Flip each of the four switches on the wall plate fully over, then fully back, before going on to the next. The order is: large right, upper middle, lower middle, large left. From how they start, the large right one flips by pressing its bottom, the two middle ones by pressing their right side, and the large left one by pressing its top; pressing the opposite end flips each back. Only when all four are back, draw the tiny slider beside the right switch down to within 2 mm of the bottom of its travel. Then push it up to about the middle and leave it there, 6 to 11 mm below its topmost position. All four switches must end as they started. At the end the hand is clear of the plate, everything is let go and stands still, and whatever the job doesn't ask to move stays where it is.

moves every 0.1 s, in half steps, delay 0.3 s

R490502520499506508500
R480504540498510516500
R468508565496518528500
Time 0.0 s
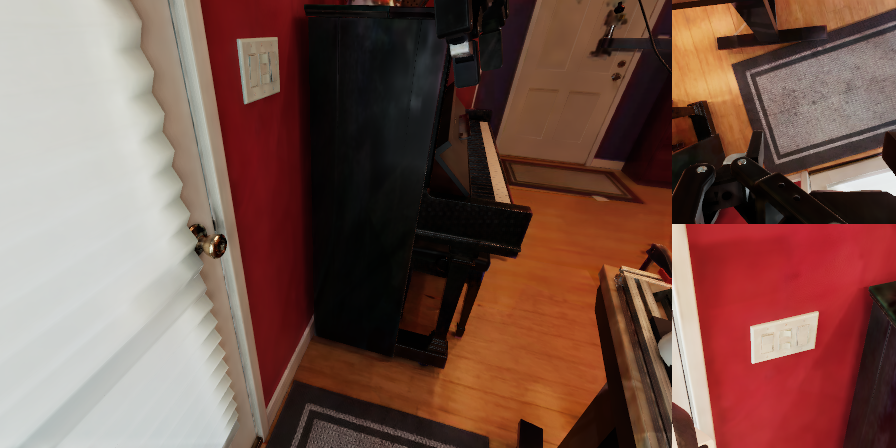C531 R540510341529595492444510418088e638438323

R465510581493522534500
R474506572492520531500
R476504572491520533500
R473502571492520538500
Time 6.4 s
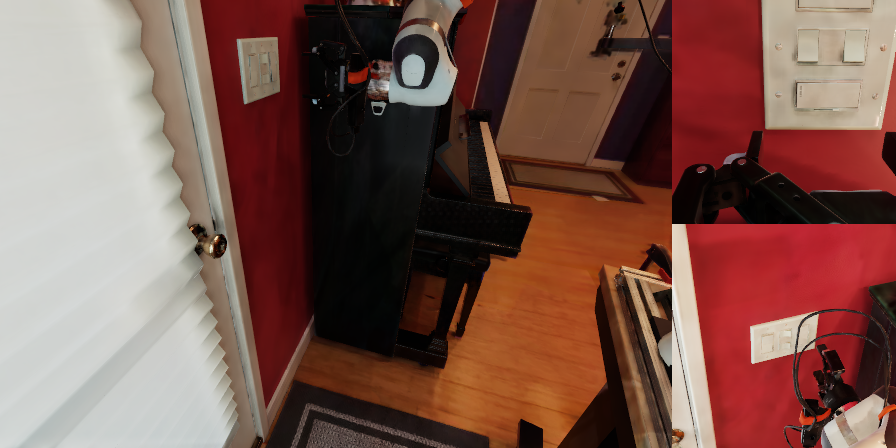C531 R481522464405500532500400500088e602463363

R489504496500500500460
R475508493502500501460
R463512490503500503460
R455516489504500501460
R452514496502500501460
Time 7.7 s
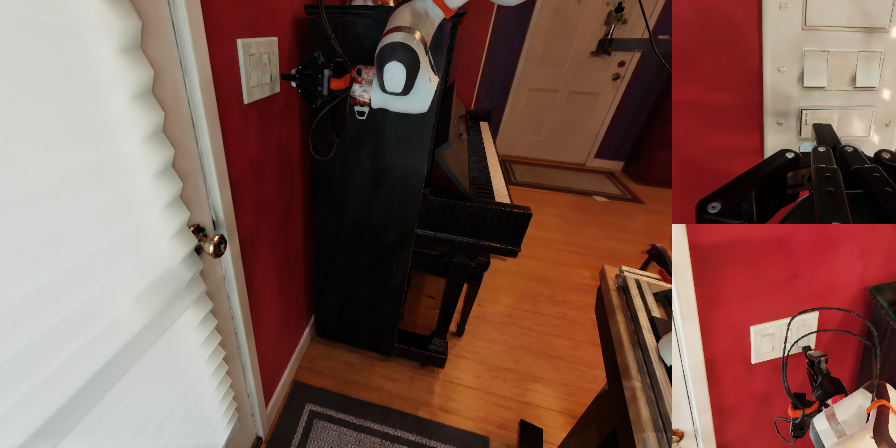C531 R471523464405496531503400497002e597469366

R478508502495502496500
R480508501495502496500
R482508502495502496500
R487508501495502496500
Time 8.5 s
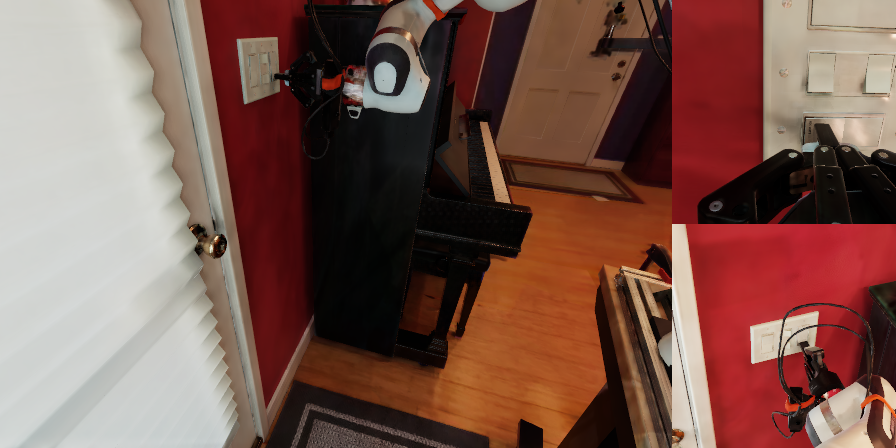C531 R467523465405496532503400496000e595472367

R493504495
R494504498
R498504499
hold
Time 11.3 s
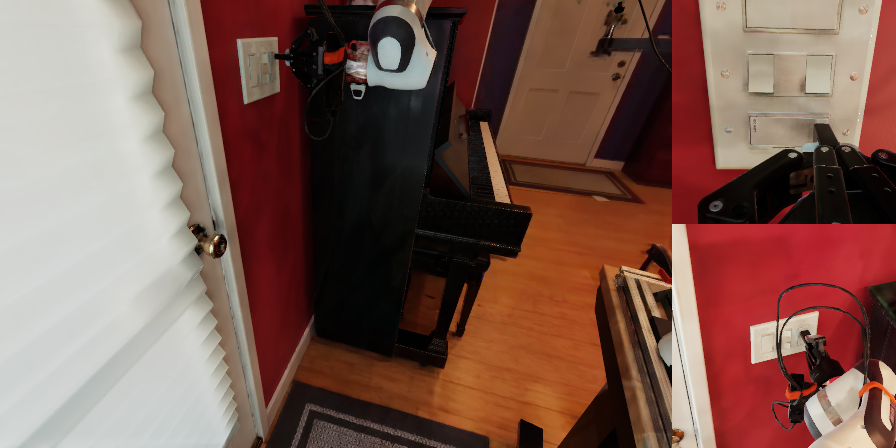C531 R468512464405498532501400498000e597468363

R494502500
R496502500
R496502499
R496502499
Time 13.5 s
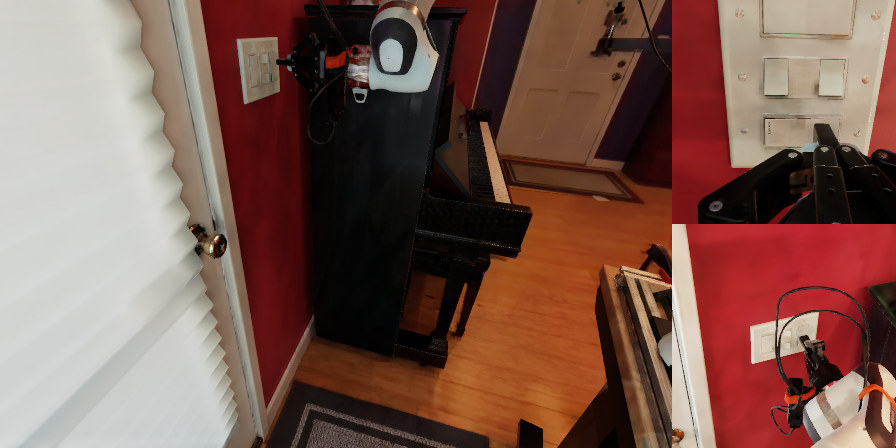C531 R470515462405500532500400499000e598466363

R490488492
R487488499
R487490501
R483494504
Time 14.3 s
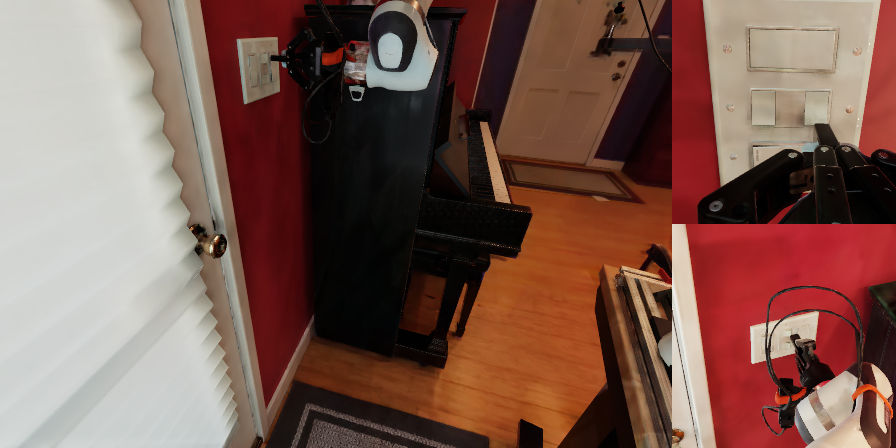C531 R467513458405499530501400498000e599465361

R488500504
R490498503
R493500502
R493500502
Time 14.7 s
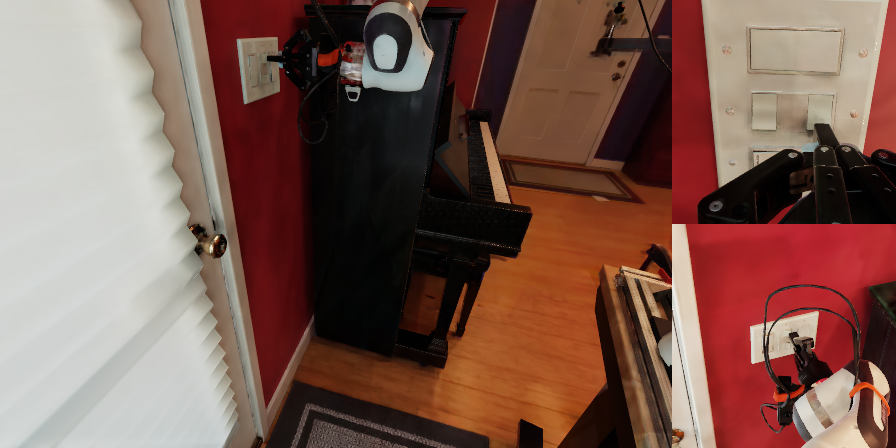C531 R465513458405499530501400497000e597466362

R494500500
R494500500
R496500499
hold
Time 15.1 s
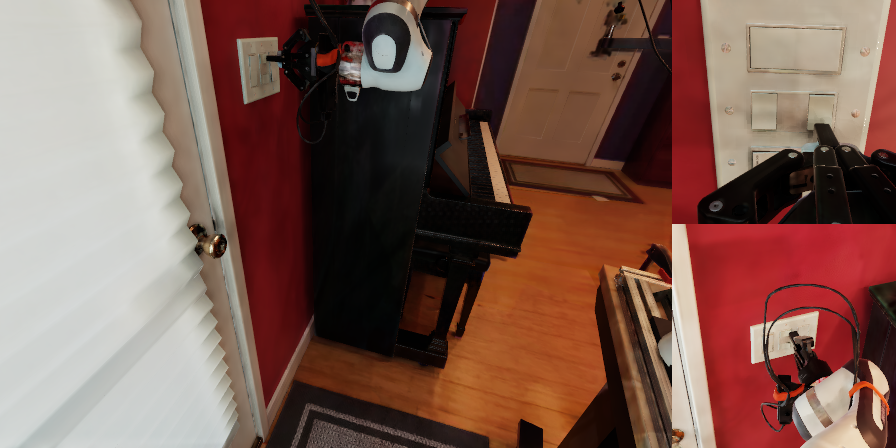C531 R465513459405498531501400497000e597467362

hold
R503498503
hold
hold
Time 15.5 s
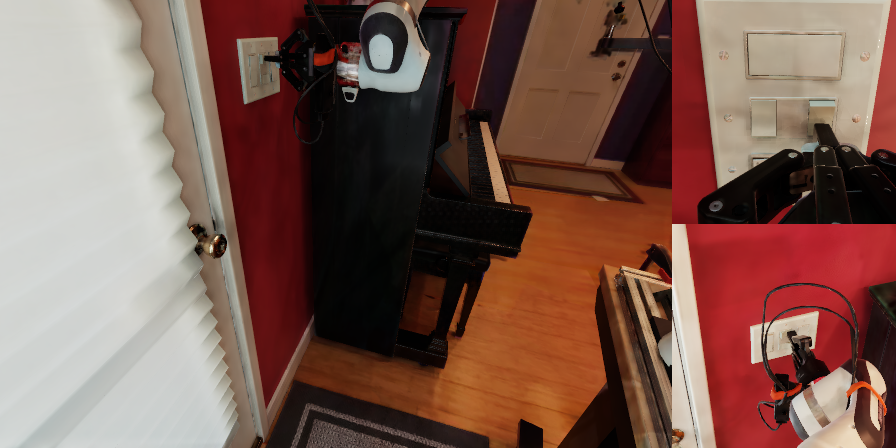C531 R464513458405498531502400499000e596467362

hold
hold
hold
R527502487
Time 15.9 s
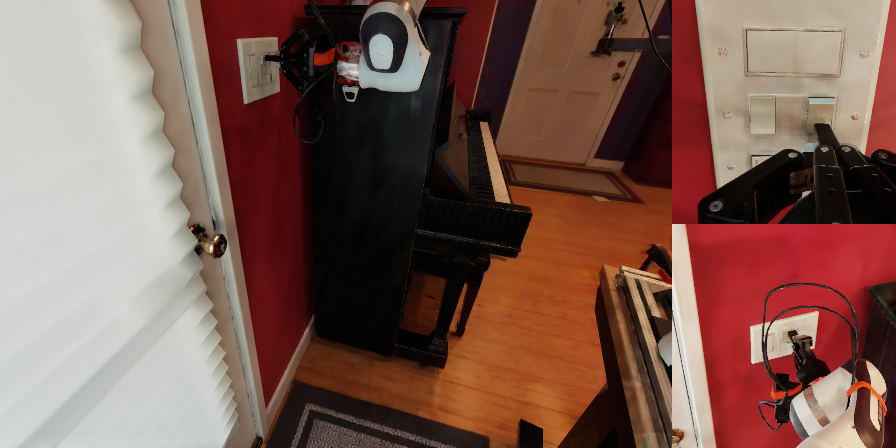C531 R464513459405498532501400498000e596467361

R554502476
R553502452
R544494431
R531486431
R508484445
R494484466
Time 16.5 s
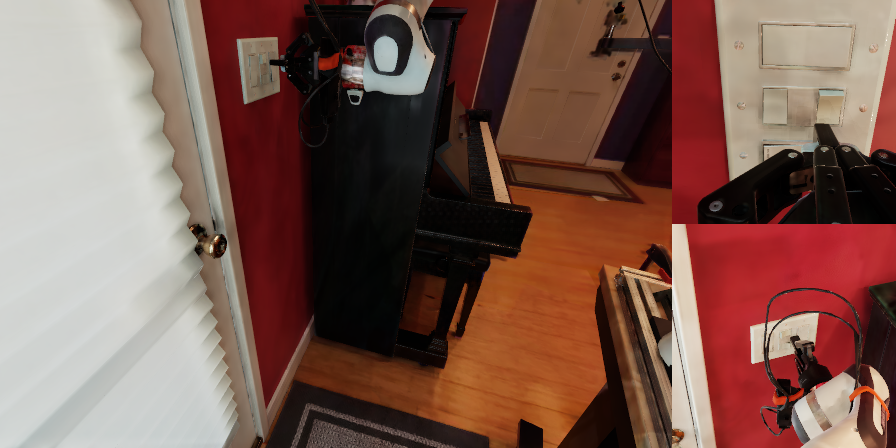C531 R467515458406499533500400498000e597465361

R492486482
R488490491
R484490496
R484492498
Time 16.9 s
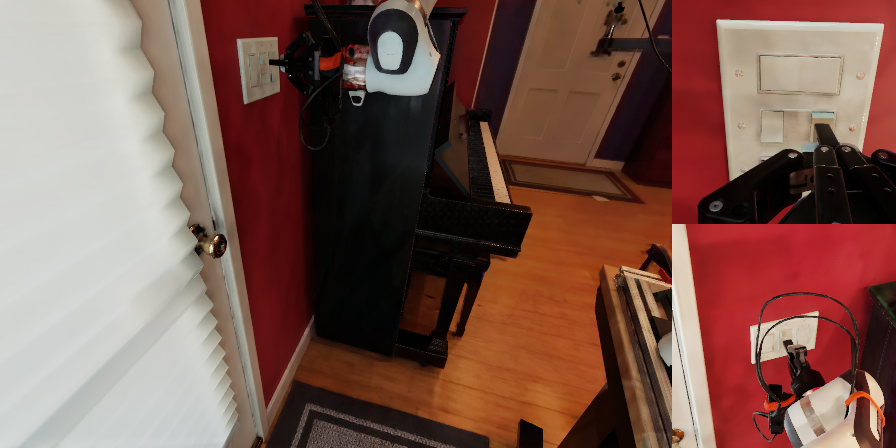C531 R467514452406499533500400498000e599462358

R480496501
R480500503
R480502503
R481502504
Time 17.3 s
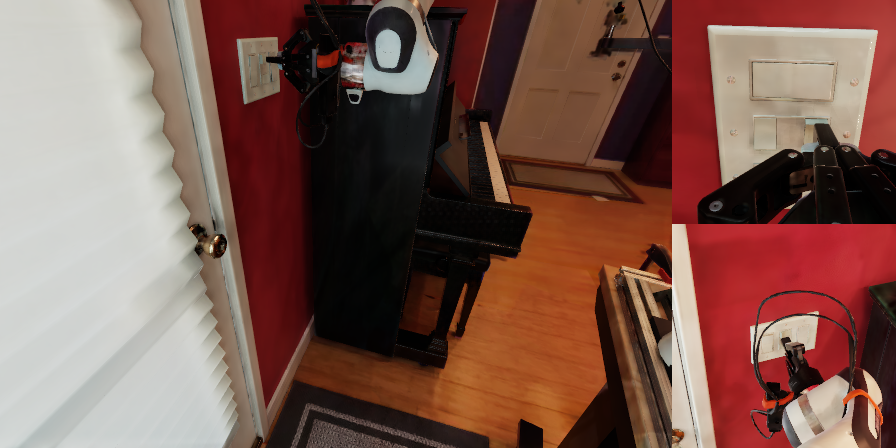C531 R466513452405498532501400497000e598463358

R484500502
R487500501
R491500501
R491500501
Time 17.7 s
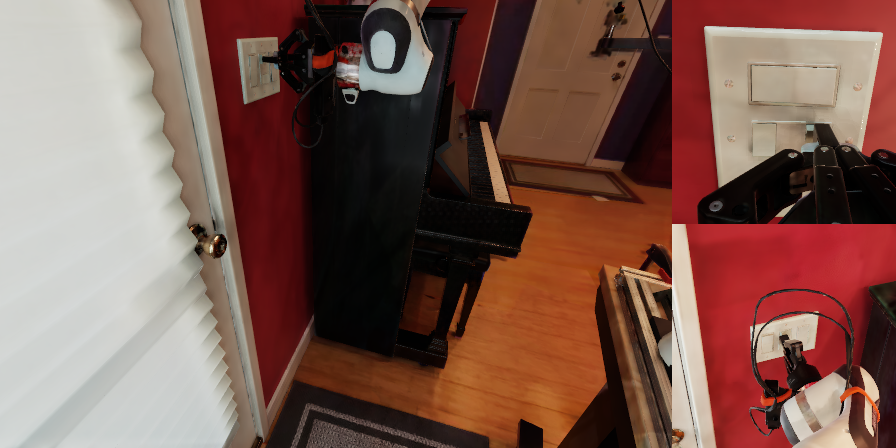C531 R463513452405498532501400497000e597464359

R494500500
R494500500
R496500499
R496500499
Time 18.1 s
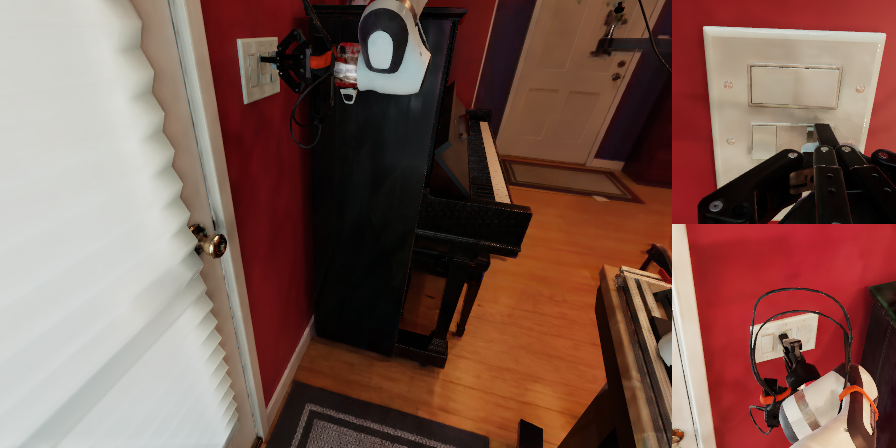C531 R463513452405498532501400496000e597465359

hold
hold
hold
R503500503
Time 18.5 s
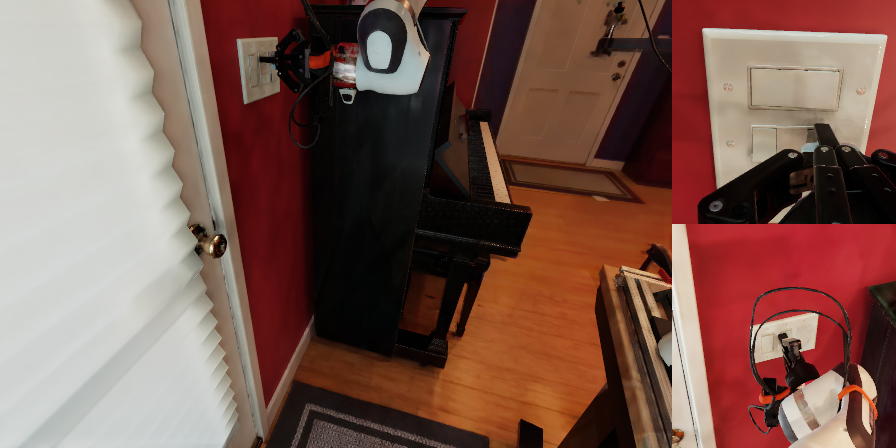C531 R462513452405498532501400497000e596465359

R503500503
hold
hold
hold
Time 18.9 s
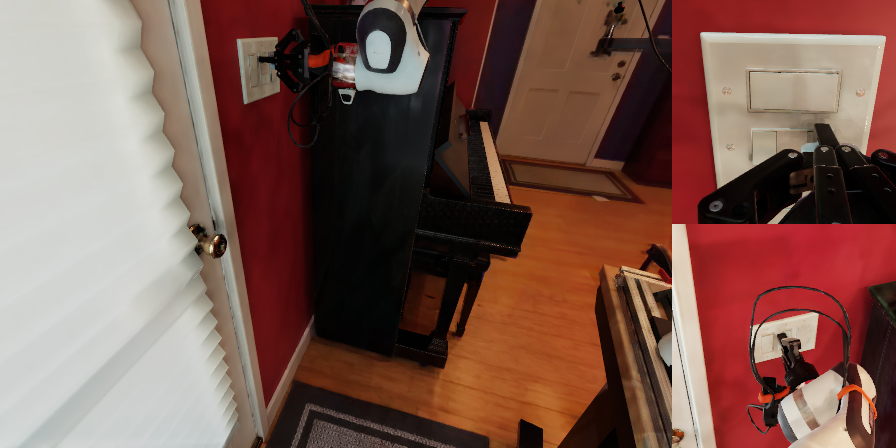C531 R462513452405498532501400498000e596465359

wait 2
R527502491
R556504483
R566524491
R569538499
R555546508
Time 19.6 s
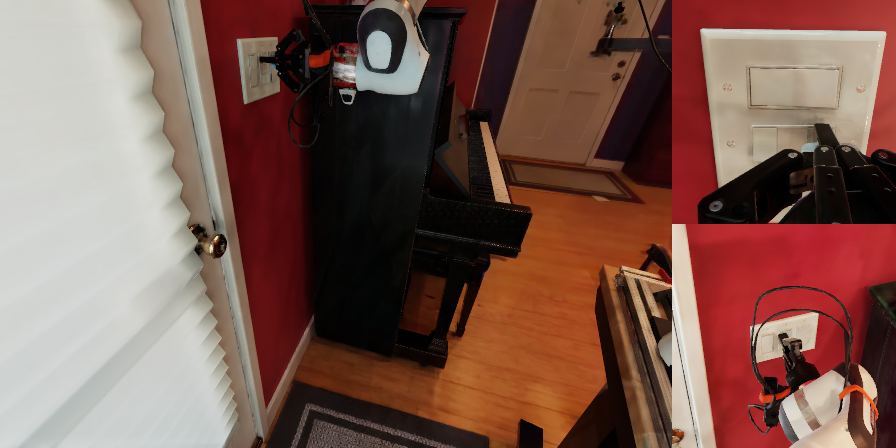C531 R463514453405498532501400499000e597465359

R538548513
R523534507
R499518504506498500500
R482506502506498500500
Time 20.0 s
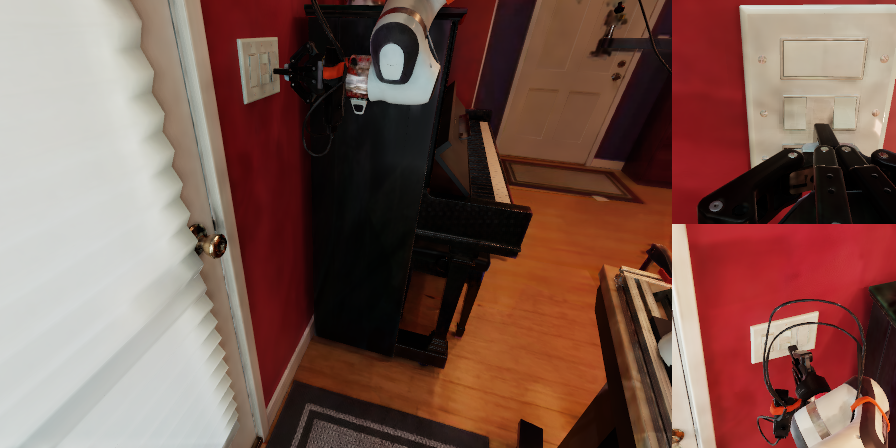C531 R470520455406499533501400501000e599464360

R478498500506498500500
R474496501506498500500
R474498501
R476500501
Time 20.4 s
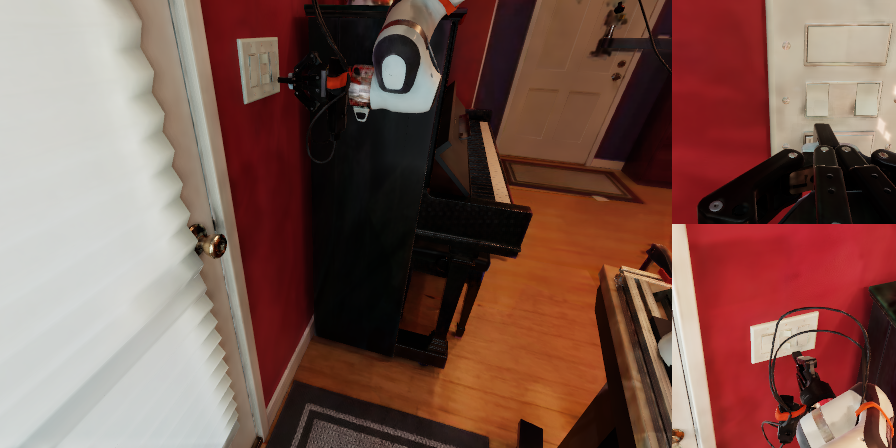C531 R470524457406499533501400501000e598466362

R478502502
R478504502
R480504501e494514510
R480504501e494514510
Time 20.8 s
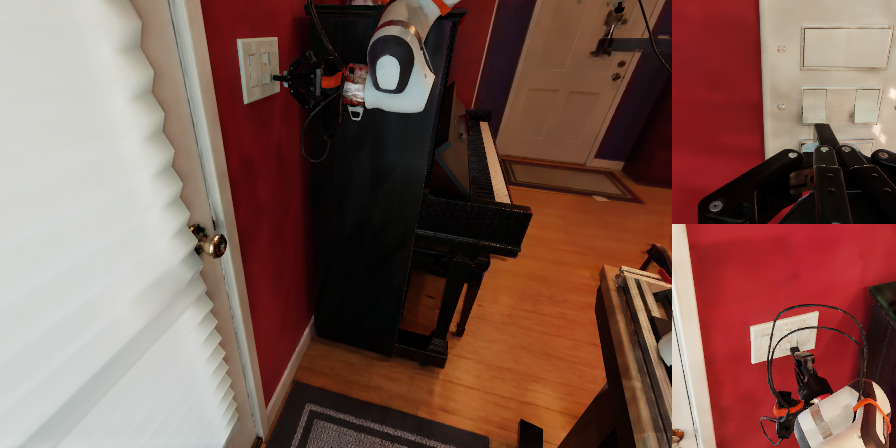C531 R467523458405498532502400500000e597468363

R485502501
R490502505
R492502503
R495502502
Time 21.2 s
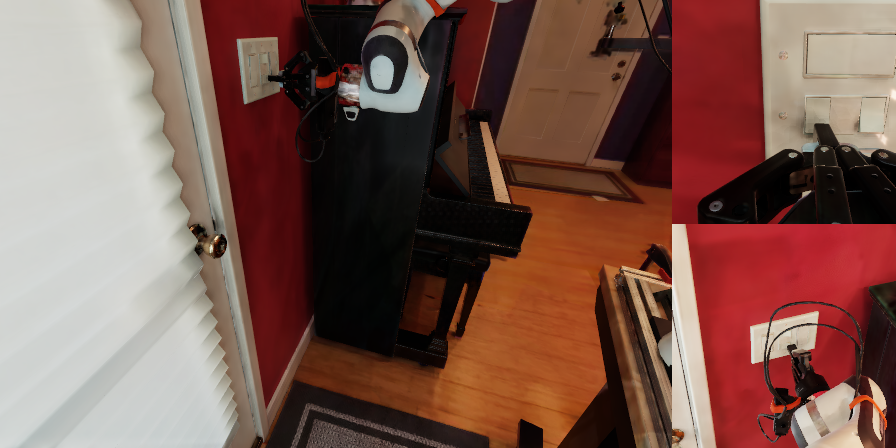C531 R465523458405498532502400500000e596469364

R496502500
hold
hold
hold
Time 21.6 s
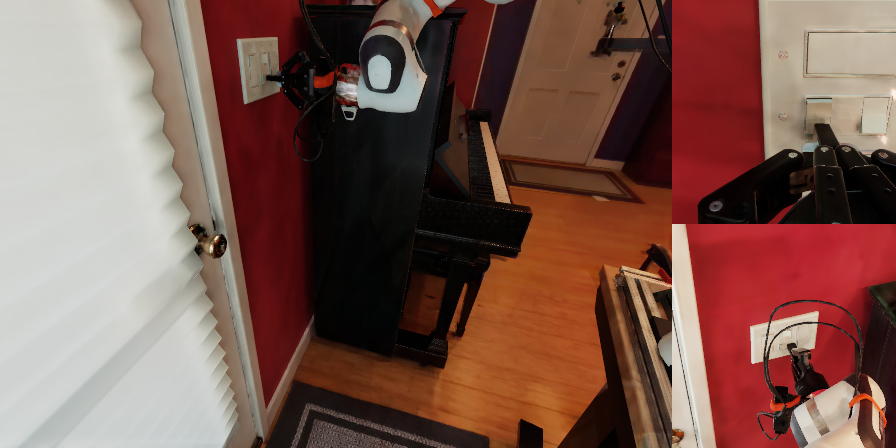C531 R464523458405498533502400500000e595470364

hold
R528502489
R554502478
R554500476
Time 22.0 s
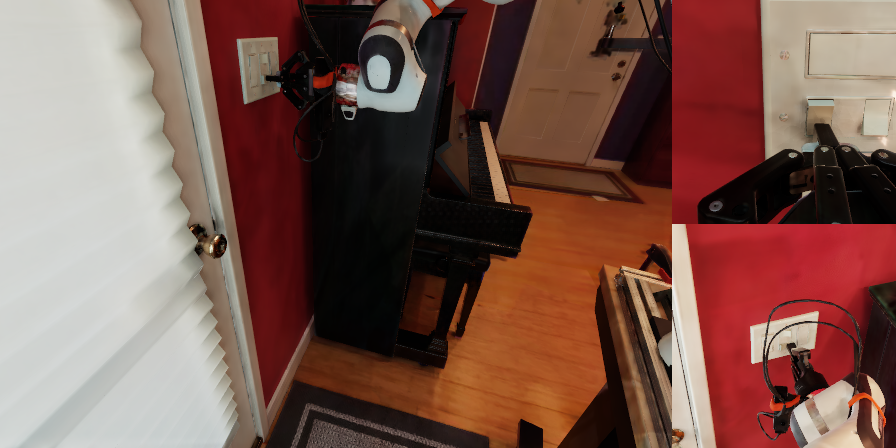C531 R464523458405499532501400499000e595470364

R547492452
R532484433
R523480434
R507480453500500506500
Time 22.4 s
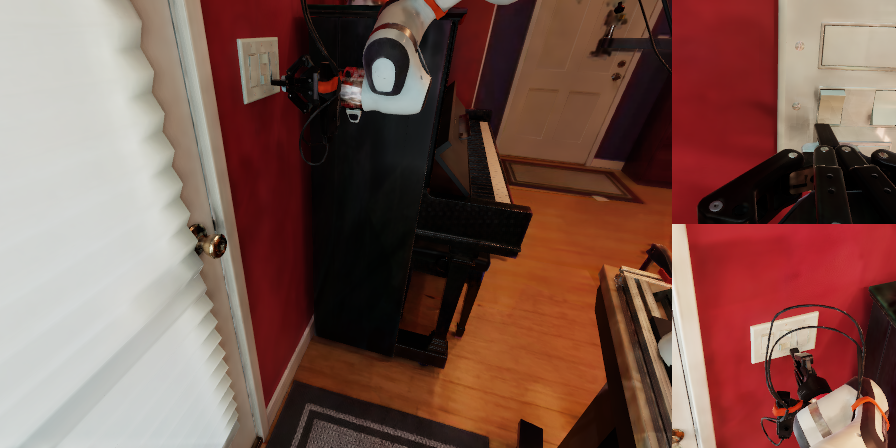C531 R467526458406500533499400498000e596469364

R497480475500500506500
R494484487500500506500
R490486494
R485486499
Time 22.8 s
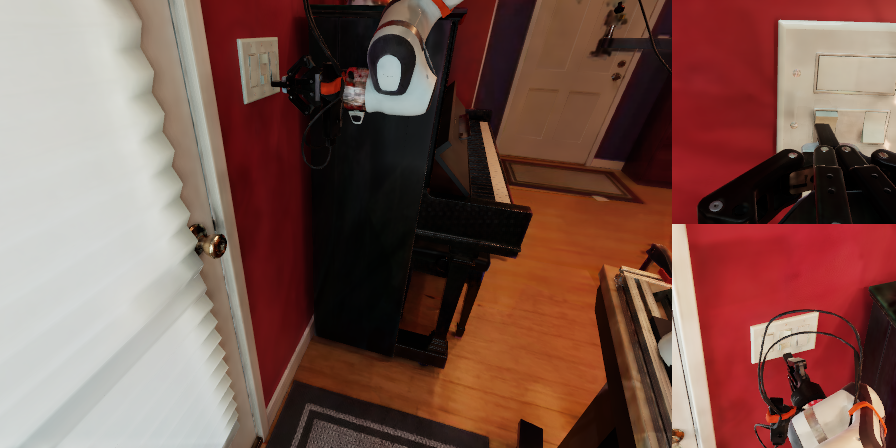C531 R467525452405501532499400498000e598466362

R483490500
R482494502
R480498503
R481500504
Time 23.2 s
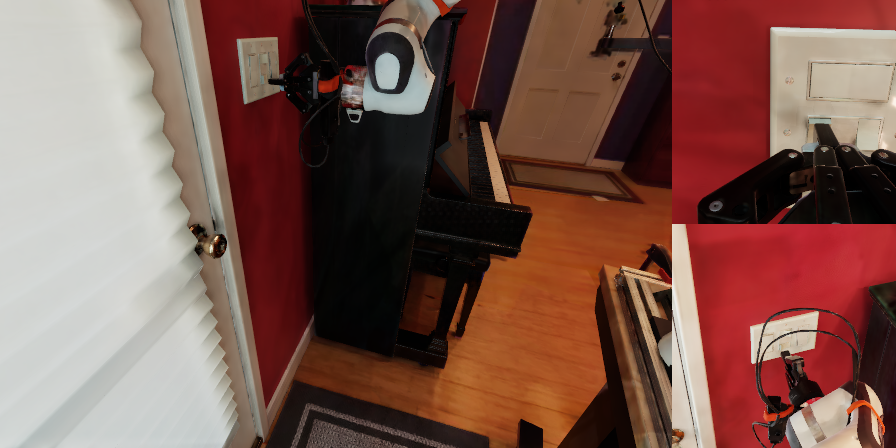C531 R466524452405500531500400498000e598466362

R481500504e495512509
R486500503e496510509
R488498504
R493498506
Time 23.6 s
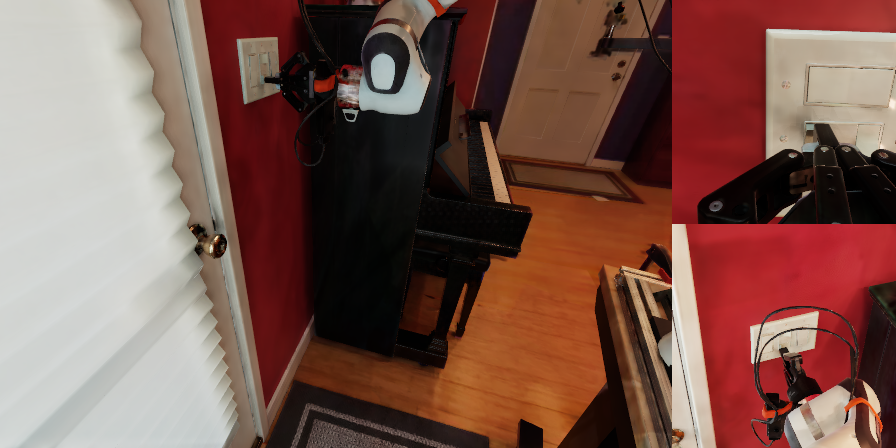C531 R464524452405499531500400497000e597467363

R495498507
R499500504
hold
hold
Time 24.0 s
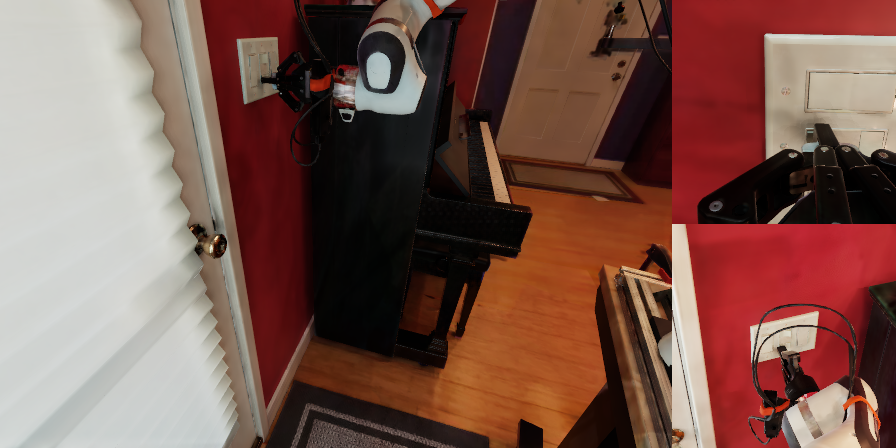C531 R462523452405499531501400498000e596468364

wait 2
R529498492
R557496481
R555496479
R551466457
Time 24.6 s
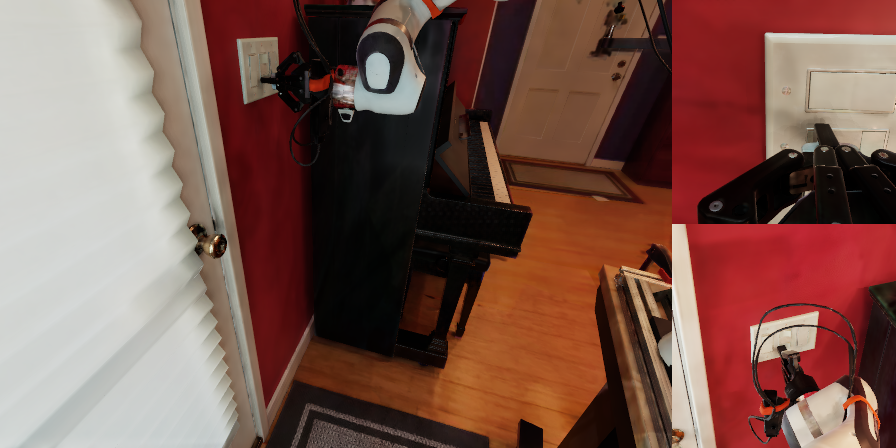C531 R462524452405499531501400498000e596469364

R539438438
R522420427
R511416423
R498440444
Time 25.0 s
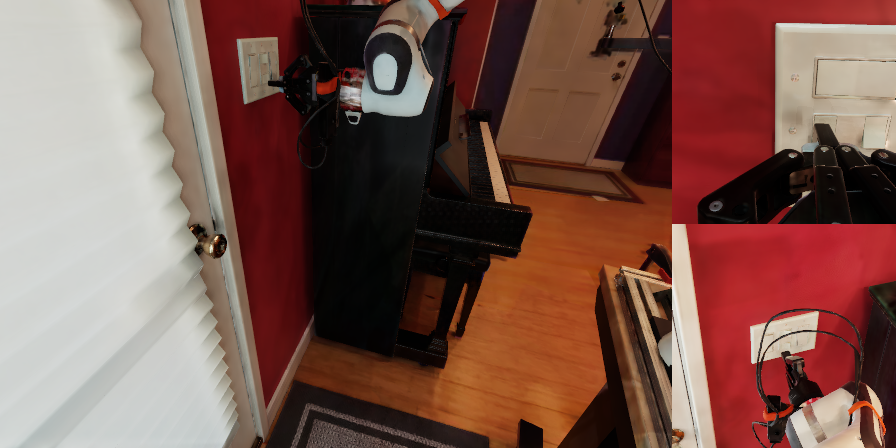C531 R466524452406500533500400499000e599466363

R492468465
R495488481
R491500495
R489500502
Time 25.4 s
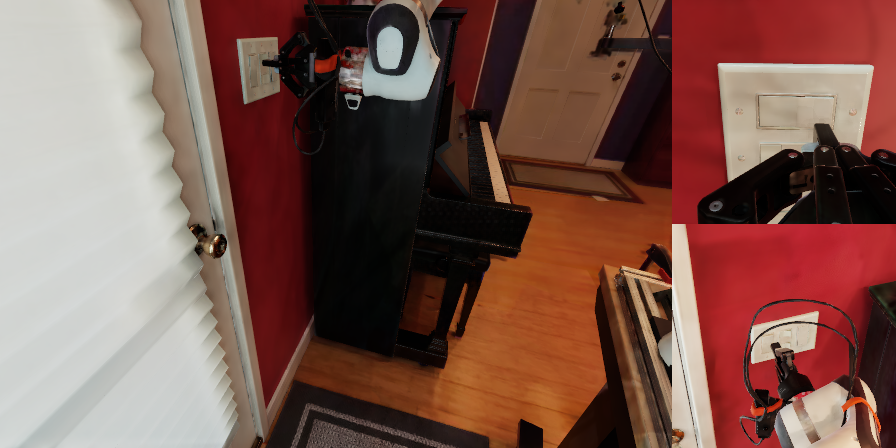C531 R465514444405498532502400498000e602460359

R486498503
R481500504
R478502502
R480502501
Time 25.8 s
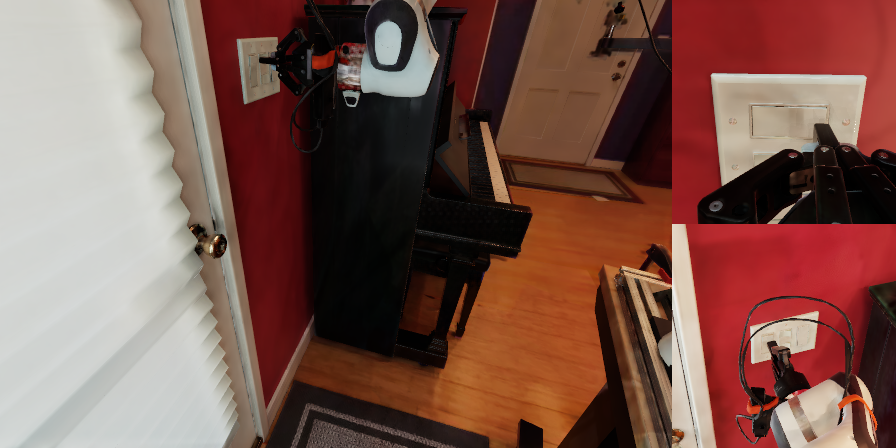C531 R464513443405498532501400498000e601460358

R480502501
R485502501
R487500501
R489500500
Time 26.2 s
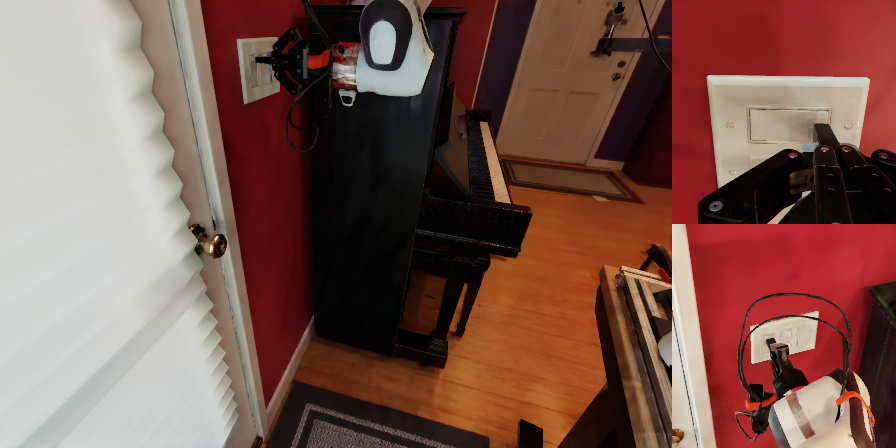C531 R461513444405498532501400498000e600462359

R492500499
R493500497
R495500496
R495500496
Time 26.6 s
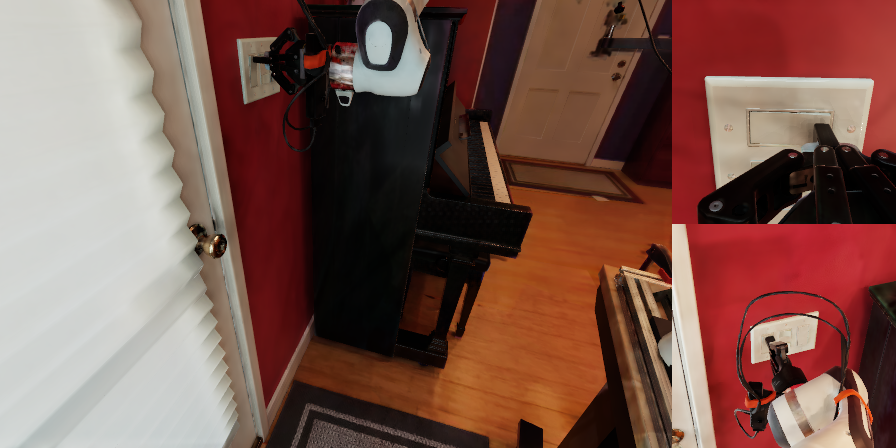C531 R460513445405498532501400498000e599463359

R495500496
hold
hold
R503500503
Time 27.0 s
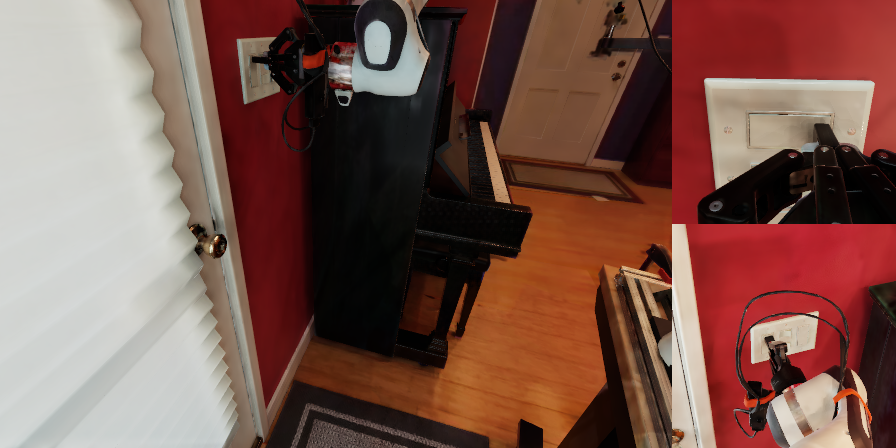C531 R460513444405498532501400498000e599463359

hold
hold
hold
hold
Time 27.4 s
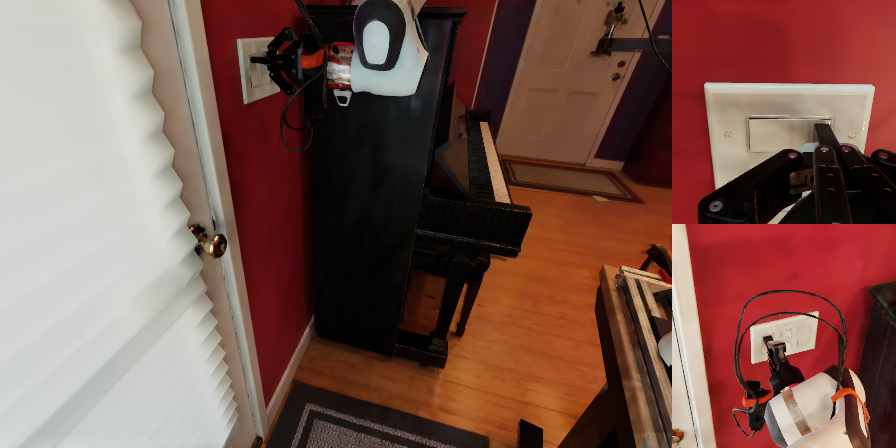C531 R459513444405498532501400498000e599463359

hold
R528502489
R557506481
R562528479
R563540475
R545548477
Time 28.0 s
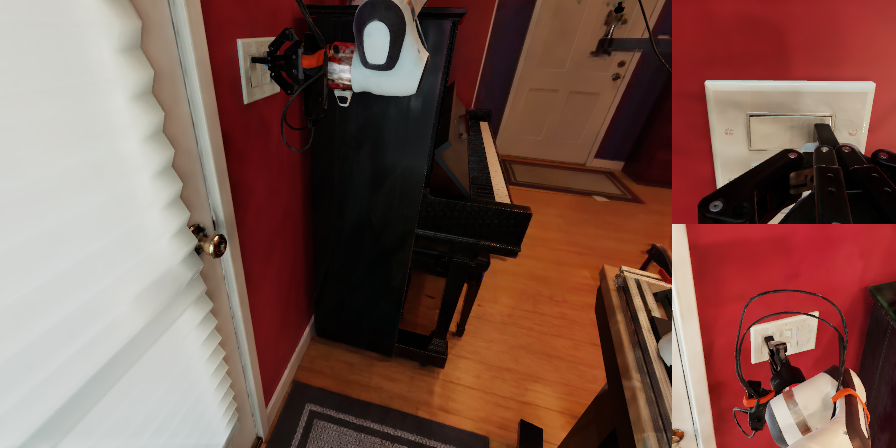C531 R460513444405499532501400499000e599463359

R529550481
R518534486506500502500
R500516496507500503500
R487502501507500505500
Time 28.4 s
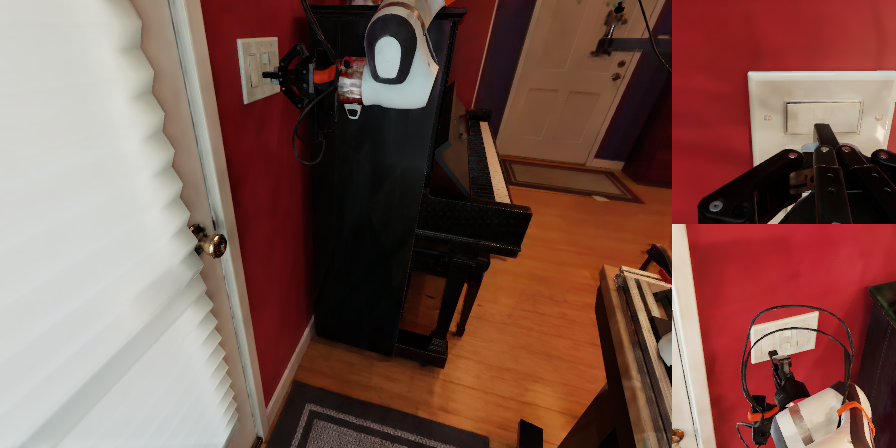C531 R465521443405501532500400501000e600461358

R484494502507498505500
R478492502507498505500
R475494503507498503500
R476496501506498502500
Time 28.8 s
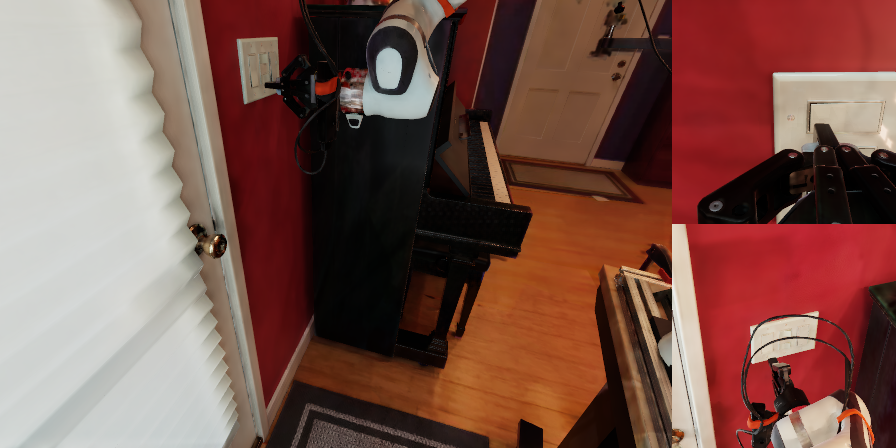C531 R465525443406501533500400501000e599462359

R478498502
R478500502
R481502504e499514519
R482502502e499514519
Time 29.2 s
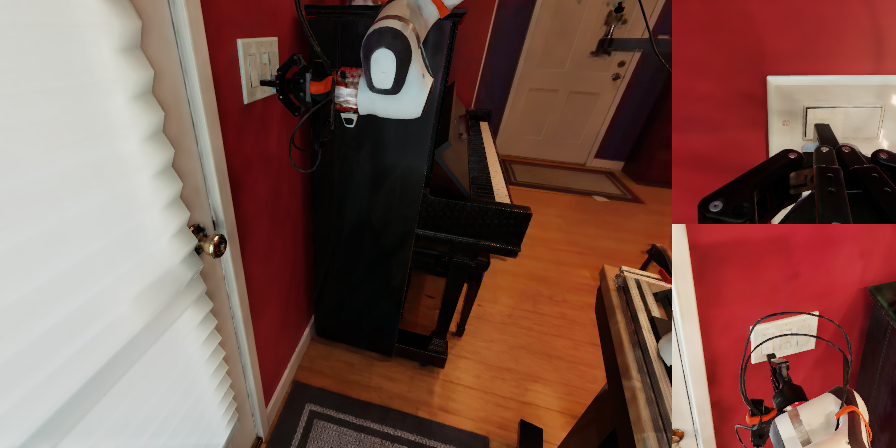C531 R463524443405499533501400500000e598464359

R486502503
R491500507
R495500507
R498500506
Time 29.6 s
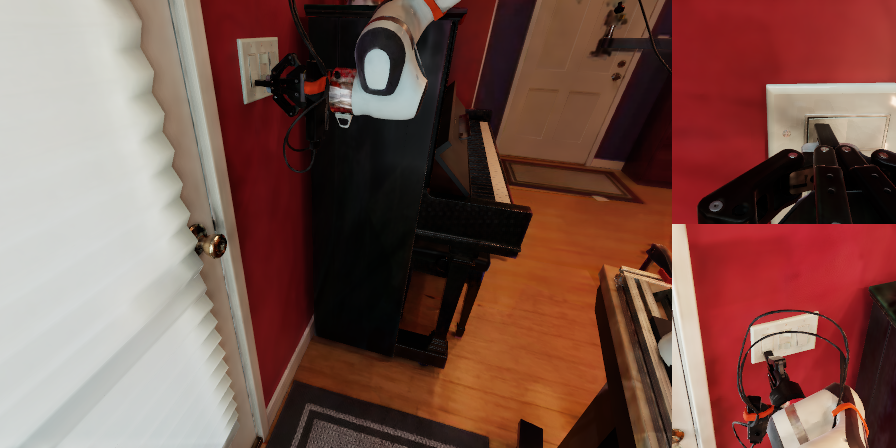C531 R460524443405499532502400501000e597466360

R499500504
hold
hold
hold
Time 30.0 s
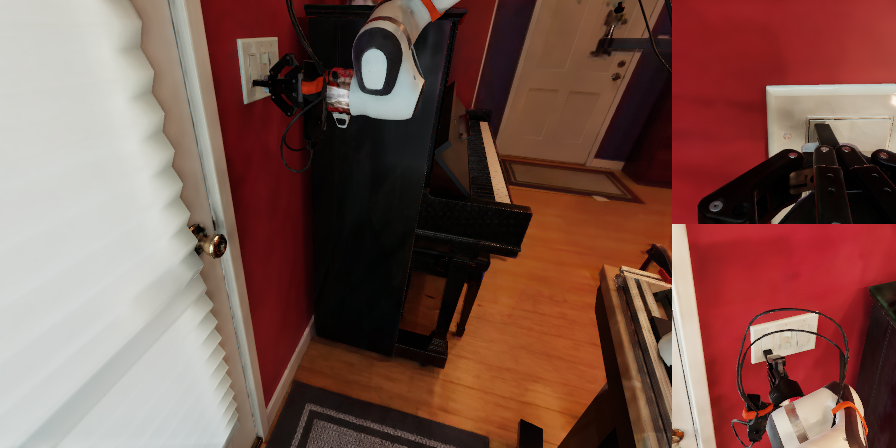C531 R459524444405499532502400501000e597466361

hold
hold
hold
hold
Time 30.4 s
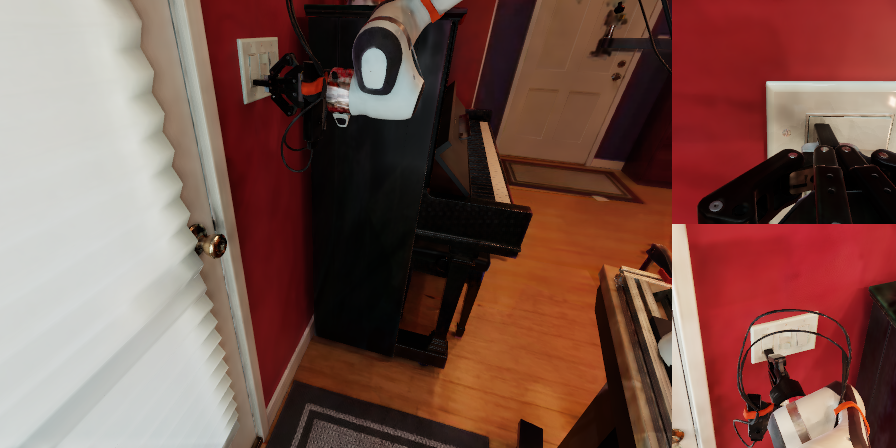C531 R459524445405498533502400499000e597467362

hold
hold
hold
R528500494
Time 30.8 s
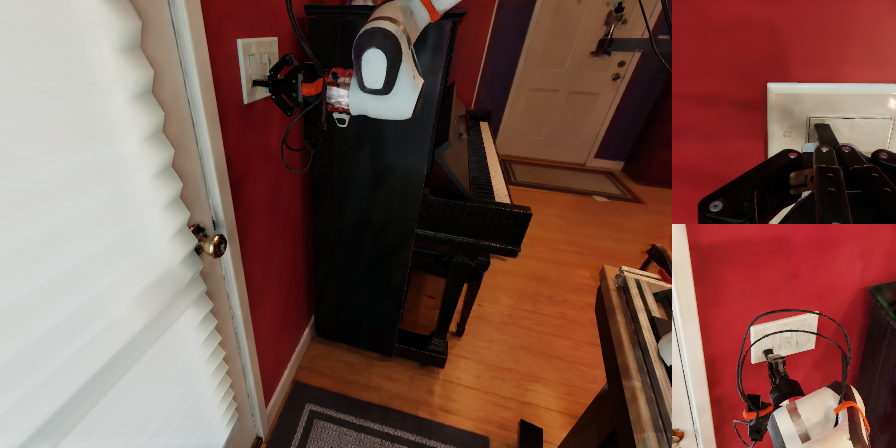C531 R459524444405498532501400498000e597467362

R556500487
R574492509500500500518
R585476531501500503518
R579460552500498504515
R570454563498498506505
R557456563496498505500
R543458566496498505500
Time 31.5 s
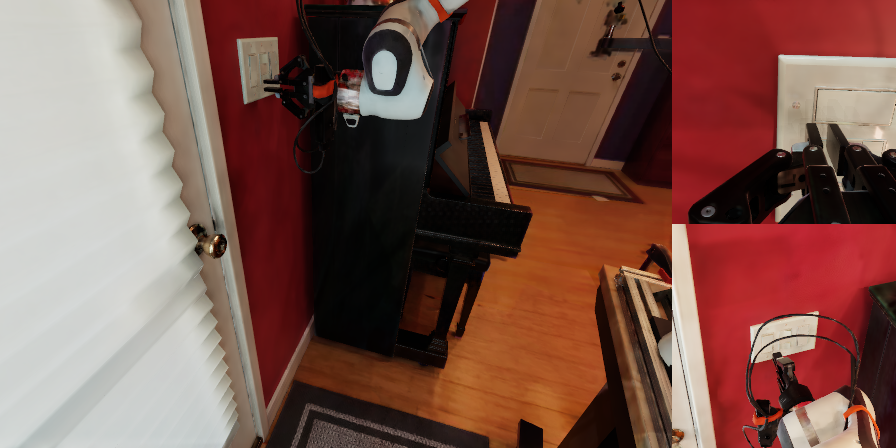C531 R466525448406500533499400497015e600465363

R531460565496496505500
R522464560496496505500
R510474553496498505500
R500484545496498505500
